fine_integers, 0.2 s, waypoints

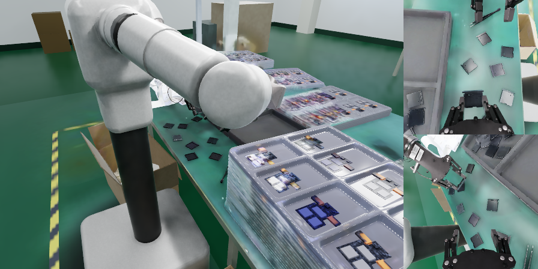R 268 -129 132, -12 74 -66, 65 -45 -61, 65. L 290 42 100, 5 -57 -82, -99 -14 4, 35. Camera -110 -780 545, 38 76 -52, 89 -45 -1
26834,-12880,13166,-21392,-8657,-2300,6520,28978,4234,10011,20116,-17350,5886,3496

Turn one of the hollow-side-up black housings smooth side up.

26969,-10219,16241,-20527,-6622,-1734,6298,28295,5994,14928,18104,-15767,8046,2388
